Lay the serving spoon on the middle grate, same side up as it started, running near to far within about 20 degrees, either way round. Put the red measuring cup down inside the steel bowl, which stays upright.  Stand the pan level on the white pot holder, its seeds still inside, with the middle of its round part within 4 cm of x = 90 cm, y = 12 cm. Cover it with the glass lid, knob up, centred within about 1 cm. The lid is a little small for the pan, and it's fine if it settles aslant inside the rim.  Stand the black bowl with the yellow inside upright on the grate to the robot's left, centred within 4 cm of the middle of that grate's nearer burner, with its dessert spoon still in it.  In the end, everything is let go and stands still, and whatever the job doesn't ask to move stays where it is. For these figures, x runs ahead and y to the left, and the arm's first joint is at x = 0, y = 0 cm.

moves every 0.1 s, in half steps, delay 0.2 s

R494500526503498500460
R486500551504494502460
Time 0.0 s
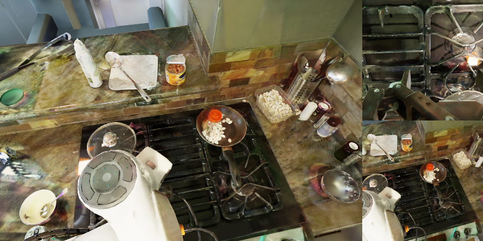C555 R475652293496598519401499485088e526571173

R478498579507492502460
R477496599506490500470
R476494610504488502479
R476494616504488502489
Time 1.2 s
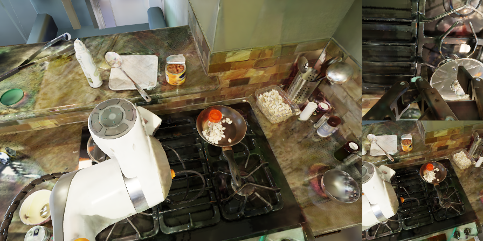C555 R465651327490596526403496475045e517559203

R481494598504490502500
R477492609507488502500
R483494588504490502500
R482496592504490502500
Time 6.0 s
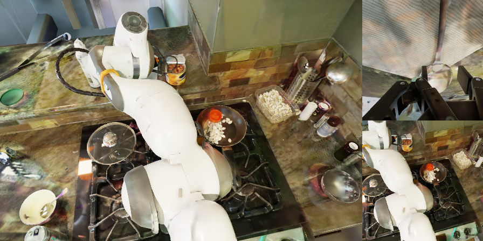C555 R437655433464581546420498441045e498610289

R500496503
R503496503
hold
hold
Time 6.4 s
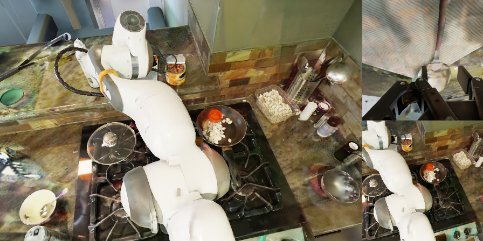C555 R436654434464581547421500439045e497611290

hold
hold
hold
R501518502500500500481
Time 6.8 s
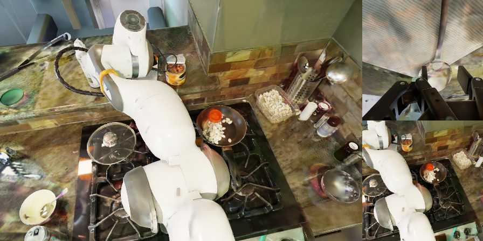C555 R436654434464581547421500439045e497611290

R504532505498500501481
R505540506498500501484
R505540506500500500493
R504532507
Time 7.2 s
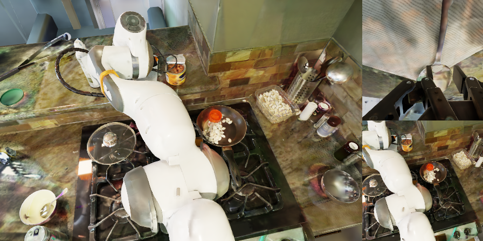C555 R436658434465582545421499439027e497613290

R505522509
R503516510
R503516510505502503500
R503516510505502503500
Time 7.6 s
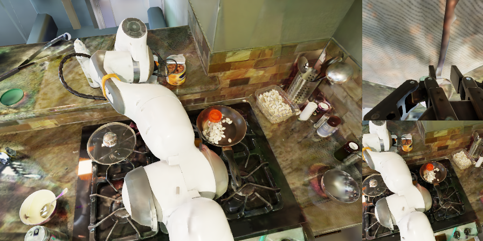C555 R436662434465583544421499439027e497614291

R504516507
R504514505
R504514505
R504514502
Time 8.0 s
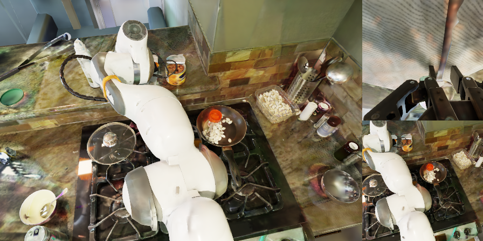C555 R436663434465582545421500439027e497615291

R504514502
R504514502
R504514502
R504514499
R505514496
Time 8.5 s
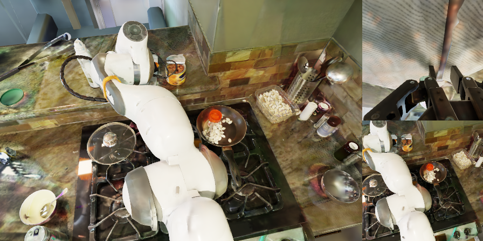C555 R436663435464581547420500439027e497615291

R505514493
R505512490
R505512490
R505512490494500500474
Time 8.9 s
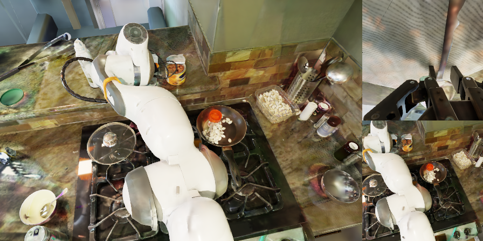C555 R436663436464580548420501440027e497615291

R505512490494500500474
R505514490494500500476
R504514489494500500486
R502514490494500500487
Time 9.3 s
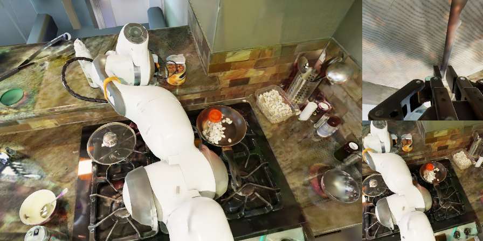C555 R437663436464580548420501440013e497615291

R502512490494500500487
R502512490494500500487
R502512490
R502512490
R502512490
R502512490
R502512490
R502512490
R502512490
R502512490
R502512490
R502512490
R502512490
R502512490
R504486483
R506458479
R507436468494512500490
R508416457494524500490
R505422429493536498490
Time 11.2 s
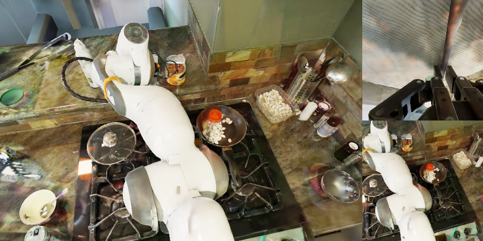C555 R437662435465580548420501440013e497612290

R502436407495544497490
R501456409496538495490
R509474400497534497490
R521482395497530500490
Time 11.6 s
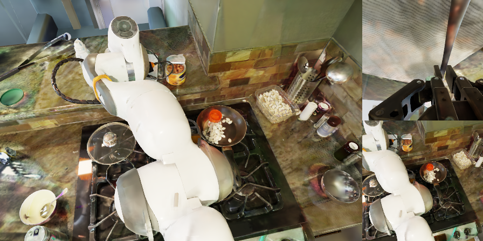C555 R435654426474582551411500454013e496598283

R527486387497530500490
R524482408500524500490
R526478404500520500490
R529478402501518502490
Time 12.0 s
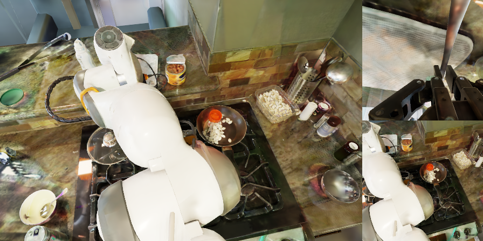C555 R437656416480583552407500464013e496587275

R535478393501518502490
R528476410501516502490
R535474409501514502490
R542470411503512503490
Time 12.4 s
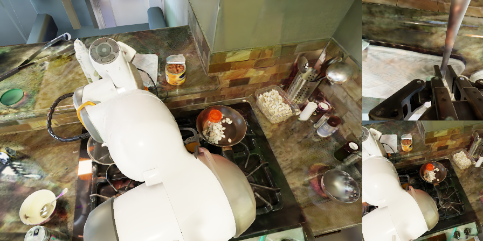C555 R442657403485584552404500471013e498577265

R550470407503512503490
R540470424503510503490
R544468423504510502490
R548466424505508503490
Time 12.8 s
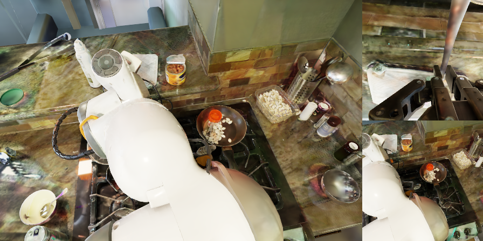C555 R450657393487584552403501476013e501570256

R557466422505508503490
R546466434504508505490
R550468436504506505490
R553470436504506505490
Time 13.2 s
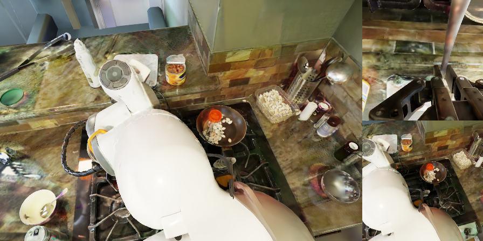C555 R458657385489584553402501478013e505566249

R562474434505506503490
R551474449505504503490
R554480449505504503490
R558488451505504503490
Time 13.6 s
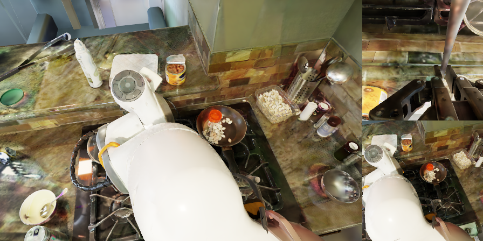C555 R467657376490584553402501480013e509562242

R566494448505502503490
R554490459
R550502463
R545514467
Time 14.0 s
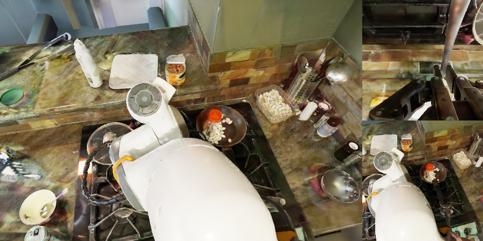C555 R476661369491585553402500483013e513560236

R549528468
R539518477
R531528484
R522536492
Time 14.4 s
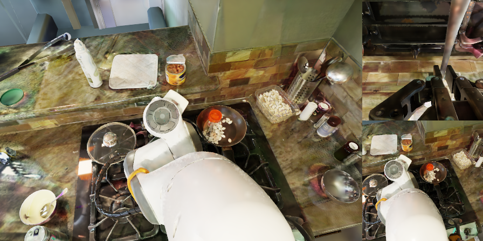C555 R484668363490585553402500482013e515560234

R519552494
R513542502
R508542512
R502538517
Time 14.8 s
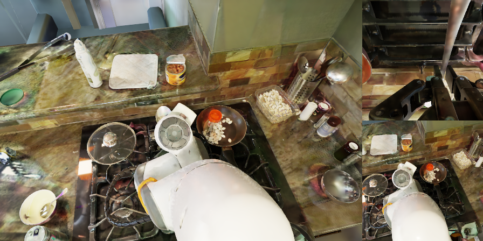C555 R489678359490585552402499482013e515561237

R498522520506500500490
R495520522
R490516522506502500490
R484512521507502502490
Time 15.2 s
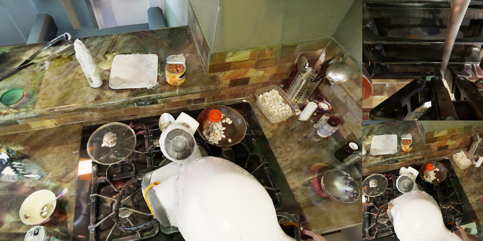C555 R491685358490585552402500481013e513562242

R480510523505502503490
R480506523505502503490
R483504523505502503490
R485500526505502503490
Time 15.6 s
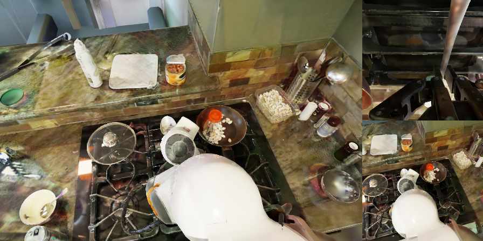C555 R491689358491585552402501482013e511563245

R484500524505502503490
R484500524505502503490
R485498523
R485496523
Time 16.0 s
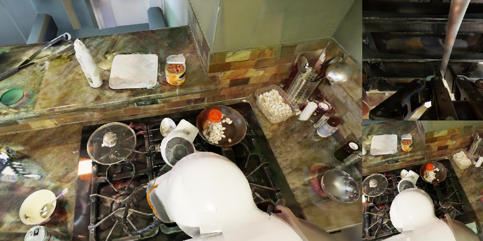C555 R490691358490584553402500482013e510564247

R486496520
R486496520
R486496520
R486494520
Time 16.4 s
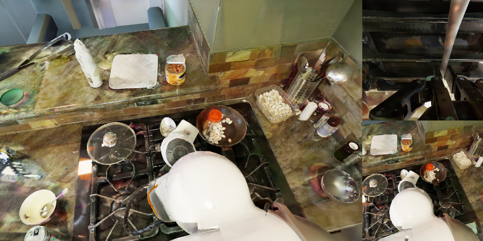C555 R490692359490584554402500482013e509565248

R487494519
R492494518
R496492514
R499492508
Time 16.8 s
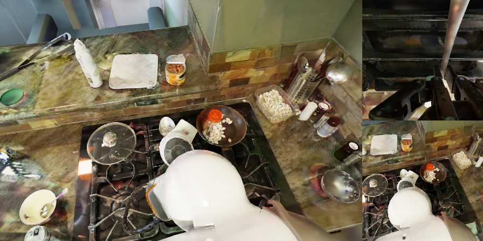C555 R489692360490584554402499483013e508565249

R501494504
R501494502
R502496499
R500496497
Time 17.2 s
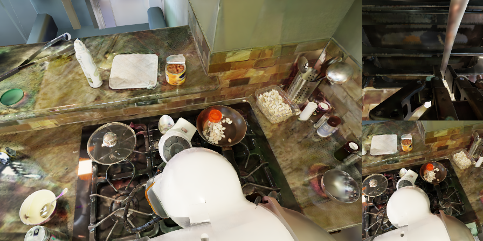C555 R488691362490583555402500483013e508565249

R502498496
R502498496
R502498496
R502498496
R502498496
R502498496
R502498496
R502498496
R502498496
R502498496
R502500496
R502500496
R502502496
R502502496
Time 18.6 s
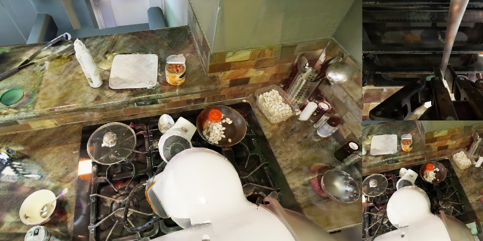C555 R488691362490583555402500483013e508565249

R500500497500500500527
R502500499500498500527
R500500500500498500527
R500502500500500500519
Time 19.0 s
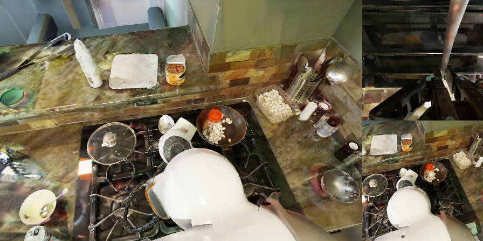C555 R489691361490583555402500482026e508565249

R500502500500500500510
R496504498
R496504498
R496502501
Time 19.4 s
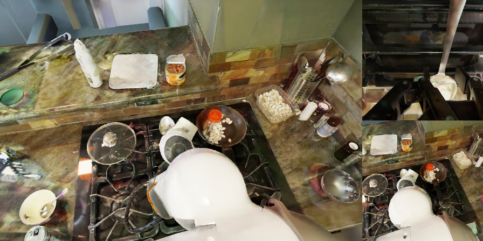C555 R489691361490583555402500482040e509565249

R496502501
R496502501
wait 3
R504502502
R504502502
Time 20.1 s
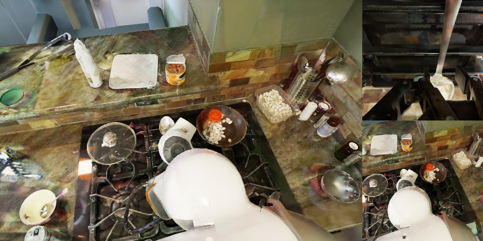C555 R488691361490583555402499482040e509565249

hold
hold
hold
hold
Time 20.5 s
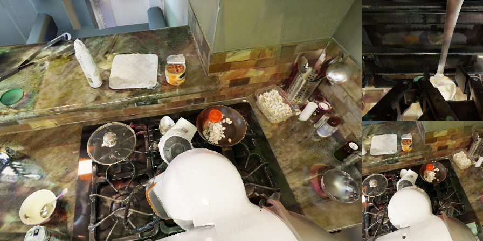C555 R489691361490583555402499483040e509565249

R500476503500500500534
R500450503500500500534
R507428508496498495532
R515410511489498491523
R541404526483498483513
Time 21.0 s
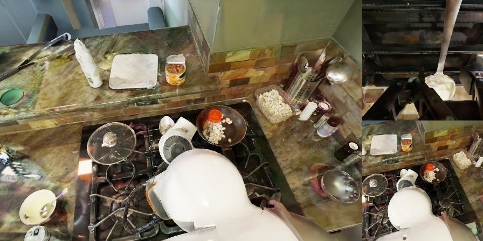C555 R489687361491584554401500483065e511564245

R562402539479498479505
R577416547480498477500
R584432555480498477500
R581448554482498479500
